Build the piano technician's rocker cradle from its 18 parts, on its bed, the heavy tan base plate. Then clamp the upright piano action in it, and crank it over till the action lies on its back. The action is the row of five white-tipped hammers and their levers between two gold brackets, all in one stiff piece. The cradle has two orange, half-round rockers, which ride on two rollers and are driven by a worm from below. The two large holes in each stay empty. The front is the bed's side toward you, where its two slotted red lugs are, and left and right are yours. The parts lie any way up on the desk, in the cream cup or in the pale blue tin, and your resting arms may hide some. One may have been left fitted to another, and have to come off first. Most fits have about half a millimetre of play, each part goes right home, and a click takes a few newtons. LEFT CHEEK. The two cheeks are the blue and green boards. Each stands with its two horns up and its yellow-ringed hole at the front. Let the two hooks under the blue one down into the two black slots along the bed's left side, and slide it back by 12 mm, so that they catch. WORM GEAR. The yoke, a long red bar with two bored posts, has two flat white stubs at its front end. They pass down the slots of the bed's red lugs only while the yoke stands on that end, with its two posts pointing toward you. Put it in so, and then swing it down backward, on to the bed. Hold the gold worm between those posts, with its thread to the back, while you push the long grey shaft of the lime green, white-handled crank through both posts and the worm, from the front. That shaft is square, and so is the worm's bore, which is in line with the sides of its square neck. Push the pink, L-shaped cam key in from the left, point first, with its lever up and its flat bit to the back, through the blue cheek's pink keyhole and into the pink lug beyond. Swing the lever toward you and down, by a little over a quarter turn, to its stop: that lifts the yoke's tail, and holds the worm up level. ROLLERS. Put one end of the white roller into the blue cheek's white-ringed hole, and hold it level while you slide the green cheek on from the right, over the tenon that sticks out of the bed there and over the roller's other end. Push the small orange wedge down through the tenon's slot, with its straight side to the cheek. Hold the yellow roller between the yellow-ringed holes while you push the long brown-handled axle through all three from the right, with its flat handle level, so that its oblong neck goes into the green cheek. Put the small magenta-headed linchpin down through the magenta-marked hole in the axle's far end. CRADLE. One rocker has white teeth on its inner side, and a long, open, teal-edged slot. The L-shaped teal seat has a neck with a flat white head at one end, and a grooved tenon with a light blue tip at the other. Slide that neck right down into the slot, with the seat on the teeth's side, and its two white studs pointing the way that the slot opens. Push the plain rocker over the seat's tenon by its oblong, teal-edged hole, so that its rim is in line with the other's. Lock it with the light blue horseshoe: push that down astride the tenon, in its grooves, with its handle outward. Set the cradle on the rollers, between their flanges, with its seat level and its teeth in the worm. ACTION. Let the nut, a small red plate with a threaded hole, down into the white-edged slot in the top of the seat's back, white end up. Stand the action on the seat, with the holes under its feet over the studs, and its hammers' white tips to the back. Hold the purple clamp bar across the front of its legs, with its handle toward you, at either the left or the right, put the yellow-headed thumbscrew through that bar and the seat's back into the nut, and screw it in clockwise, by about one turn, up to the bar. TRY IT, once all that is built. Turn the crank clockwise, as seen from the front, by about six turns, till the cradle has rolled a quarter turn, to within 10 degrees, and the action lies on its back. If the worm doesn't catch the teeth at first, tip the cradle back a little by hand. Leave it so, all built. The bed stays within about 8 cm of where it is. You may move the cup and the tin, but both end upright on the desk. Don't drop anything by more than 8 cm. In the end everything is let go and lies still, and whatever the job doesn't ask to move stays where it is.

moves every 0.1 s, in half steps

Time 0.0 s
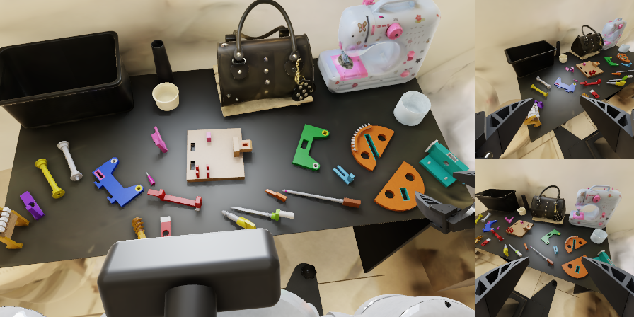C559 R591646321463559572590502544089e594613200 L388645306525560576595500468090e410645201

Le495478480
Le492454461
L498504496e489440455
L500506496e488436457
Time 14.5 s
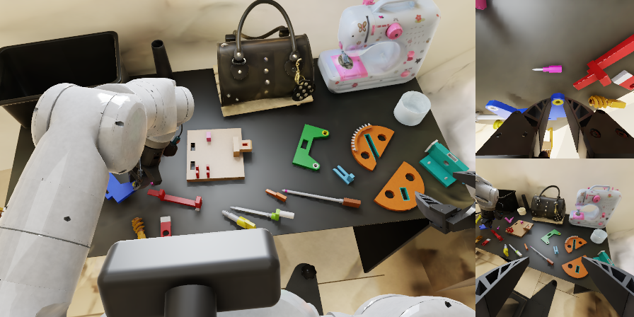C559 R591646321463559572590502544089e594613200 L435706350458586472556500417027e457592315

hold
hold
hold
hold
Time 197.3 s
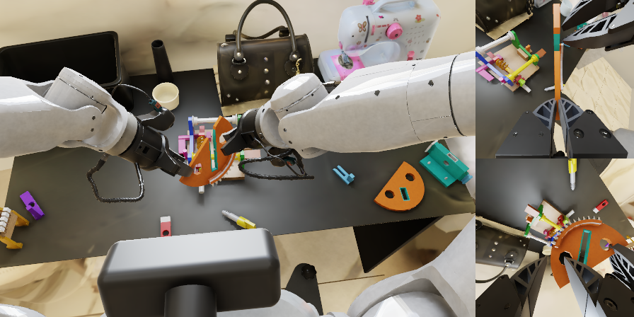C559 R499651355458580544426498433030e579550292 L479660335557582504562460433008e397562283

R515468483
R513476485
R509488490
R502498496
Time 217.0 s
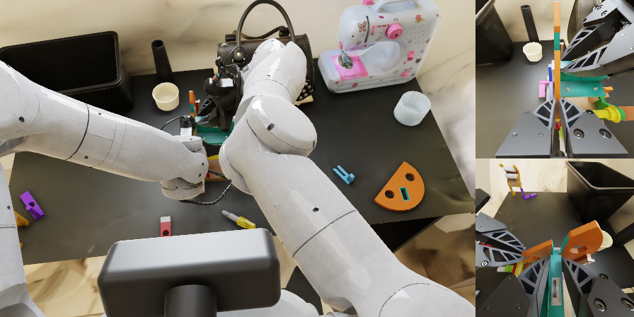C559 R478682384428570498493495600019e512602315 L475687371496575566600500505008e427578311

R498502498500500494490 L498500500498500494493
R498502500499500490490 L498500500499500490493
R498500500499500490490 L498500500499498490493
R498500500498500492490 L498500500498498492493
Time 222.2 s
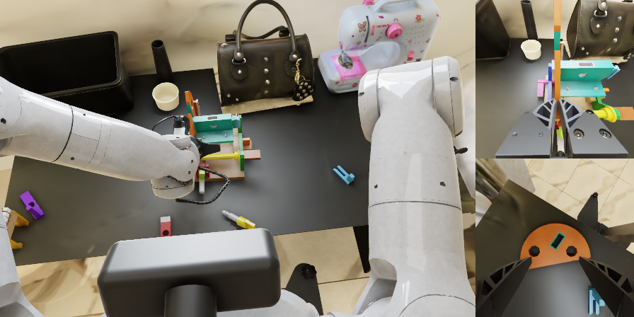C559 R606703357515597480421500438081e557589322 L475687371502576565600492505008e422578309

R516520497
R504506498
hold
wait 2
R500506500
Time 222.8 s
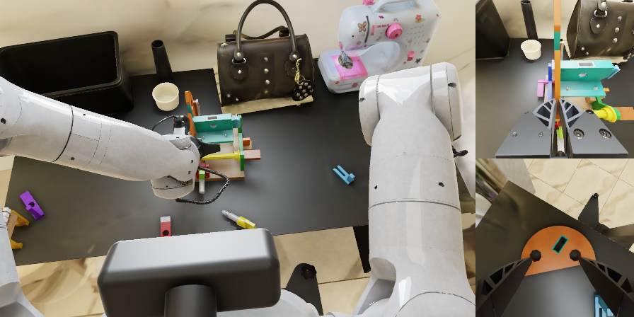C559 R608705356516597480421500439081e558592323 L475687371502576565600492505008e422578309

R500512500
R502522496
R504530492
R504528492
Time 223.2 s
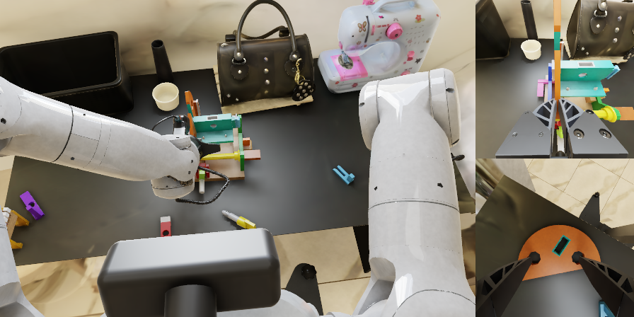C559 R608709356516597480421500439081e559595323 L475687371502576565600492505008e422578309

R502524494
R502516496
R502512496
R502506498
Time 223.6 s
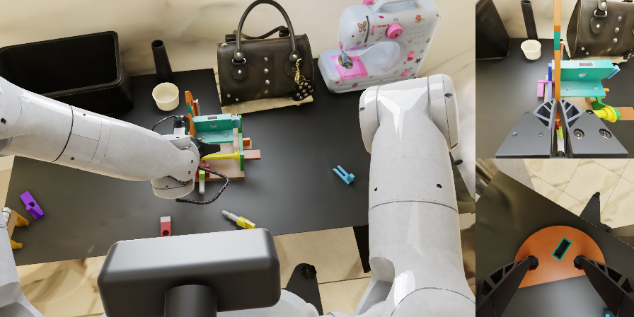C559 R609712355516597480421500439081e560597323 L475687371502576565600492505008e422578309

hold
R500502500502502500460
R500502500502502500460
R498502496500500500460
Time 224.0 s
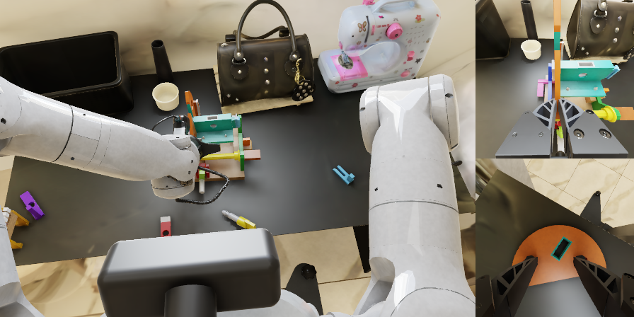C559 R609713355516597480420501439060e560597323 L475687371502576565600492505008e422578309

R500500498500500500460
R500500498500500500460
R500500500500500500460
R500496500
R500490500
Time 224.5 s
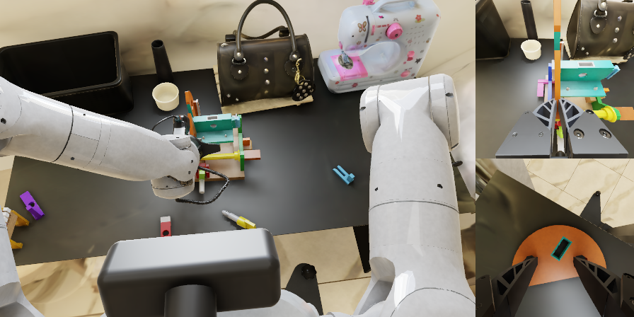C559 R609712355516597480420501440059e560596323 L475687371502576565600492505008e422578309

R500474500
R500464500
R502466502
R502474500
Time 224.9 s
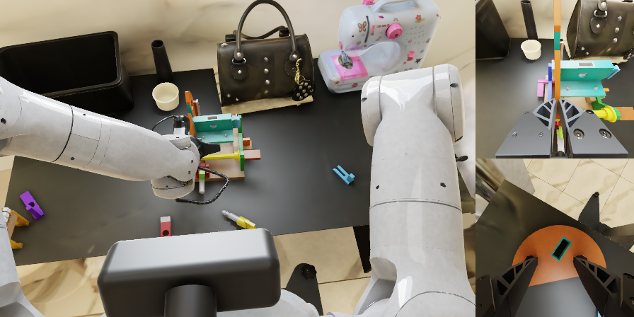C559 R608707355516597481420501440059e559592322 L475687371502576565600492505008e422578309

R502484500
R502494502
R500498500
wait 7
R490484503500496504490
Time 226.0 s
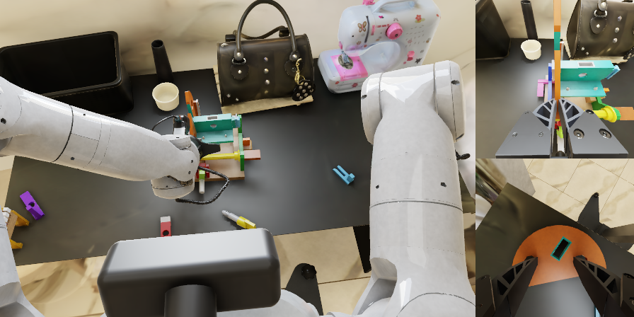C559 R608705355515597480421500439059e558590322 L475687371502576565600492505008e422578309

R480470507499492510490
R451446517501482524490
R429430522504474536490
R408428531509468547490
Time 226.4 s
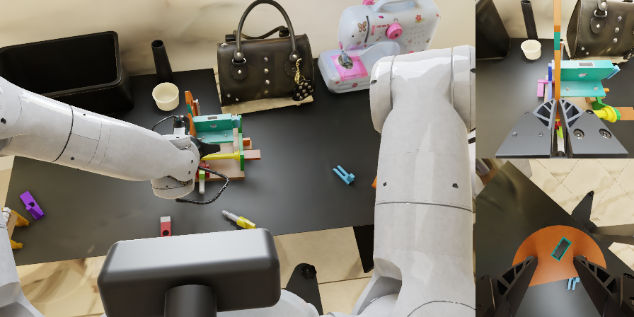C559 R596693359498599483433486427059e559582320 L475687371502576565600492505008e422578309

R394436532511462553490
R388444534515460553490
R384448539521460553490
R382454539527460556490
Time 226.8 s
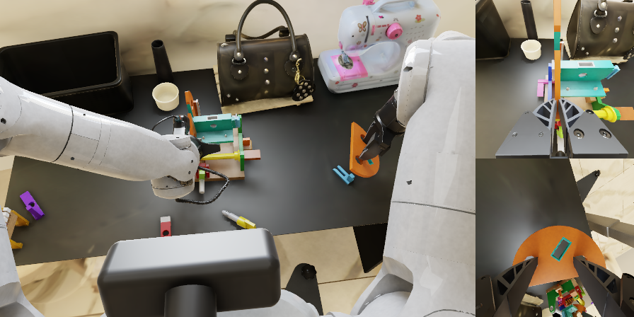C559 R573682365464593489467477409059e564576318 L475687371502576565600492505008e422578309

R382456539529462556490
R380460539535464554490
R375464541541466554490
R376472539543470555490e534534500
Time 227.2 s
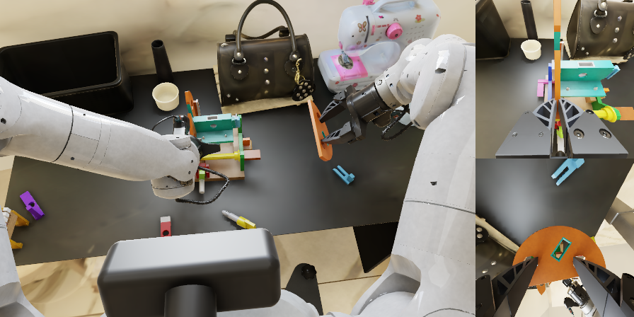C559 R547674373432573498500497400059e570579317 L475687371502576565600492505008e422578309

R378476539547472553490e530550504
R376482539551476553490
R376490539553480551490
R388512532548486543490
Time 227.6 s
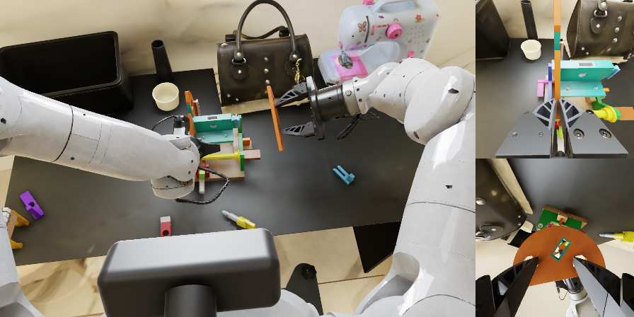C559 R522673380411545504513535407059e574594318 L475687371502576565600492505008e422578309

R400516534544492541490
R424516528528498530490e521622481
R443516525519504521490e499588488
R467508514507506510490
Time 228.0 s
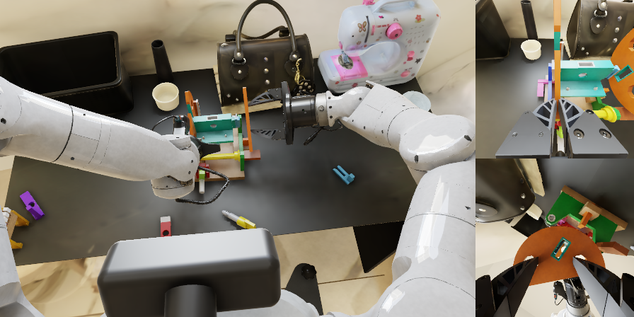C559 R508677384405529509508553415059e579613315 L475687371502576565600492505008e422578309

R482502505
R490498501
R496498502e502510496
Re502510496
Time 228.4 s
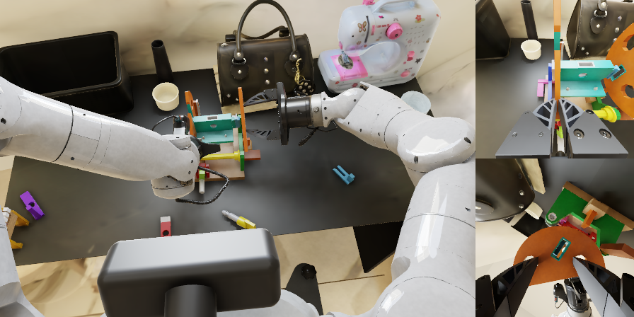C559 R505677384405529509508553416059e578615315 L475687371502576565600492505008e422578309

R502498504
R504498504
R502498502
hold
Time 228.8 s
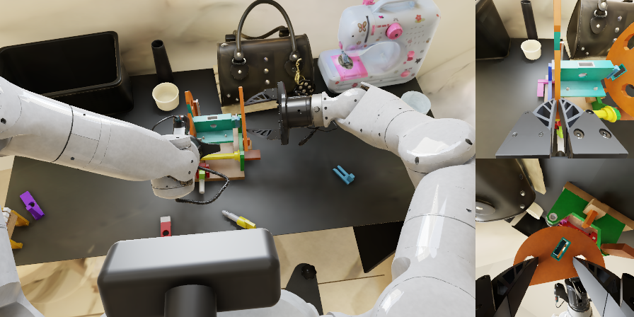C559 R506677384405528509508553416059e579615315 L475687371502576565600492505008e422578309

hold
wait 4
R498500500500498502490
R496500500
R494504500500500502490
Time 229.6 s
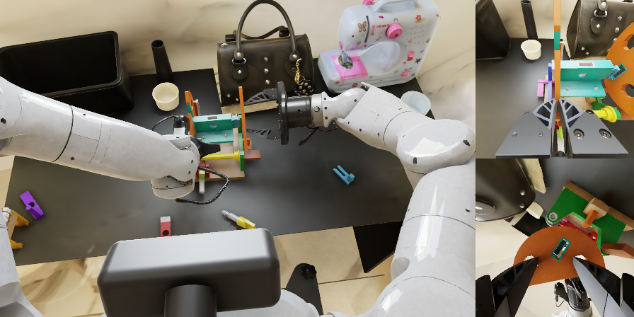C559 R505677384404527509507553416059e578616315 L475687371502576565600492505008e422578309

R492502500498500504490e502522494
R490502497e502522492
R492496502
R490498501
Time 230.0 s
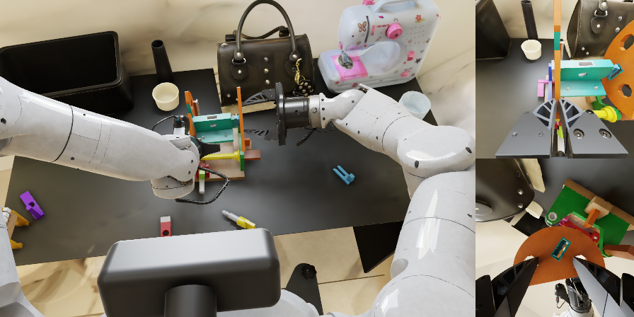C559 R504678384404527509507552415059e579618314 L475687371502576565600493506008e422578309

R486500497
R486498497
R486498495e502516494
R492500496e504516492
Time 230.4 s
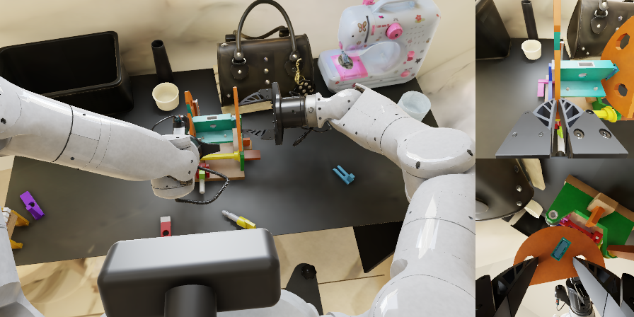C559 R502677384404527509507553415059e579619314 L475687371502576565600493506008e422578309

R498498498
hold
hold
hold
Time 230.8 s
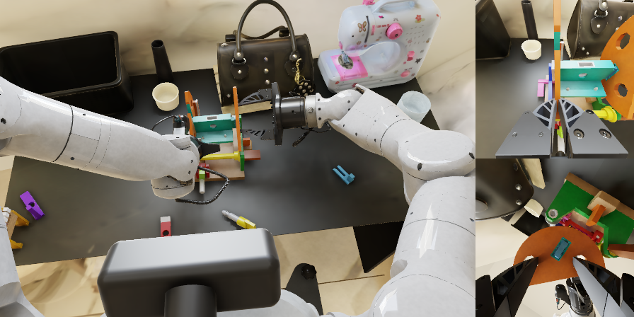C559 R502677384404526509506553415059e579620313 L475687371502576565600493506008e422578309

hold
R498502500
R494502500
R492500498
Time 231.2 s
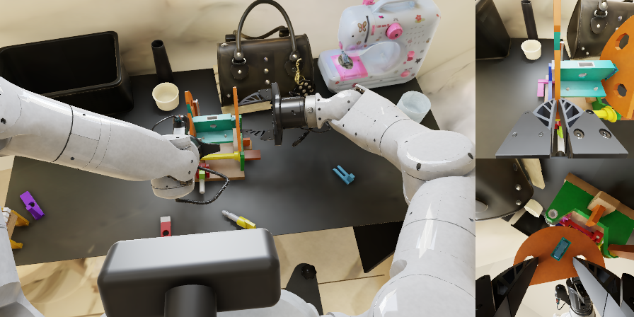C559 R502677384404526509506552415059e579621313 L475687371502576565600493505008e422578309

R488500497
R486500497e502514494
R488500499e502518492
R488498497
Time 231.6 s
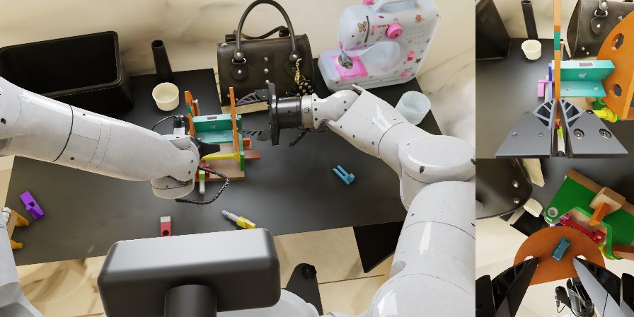C559 R500678384404526509507553415059e579622313 L475687371502576565600493506008e422578309

R490500497
R492500498
R494500498
R496500498
